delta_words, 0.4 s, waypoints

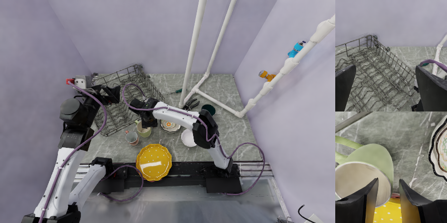R -90 759 359, -8 94 32, 99 4 13, 31. L -247 480 412, 19 -7 98, 96 -19 -20, 89. Camera 855, 2 86 52, 100 -2 0

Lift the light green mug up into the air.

R right 2 away 2 tipaway 0 close 1 L right 0
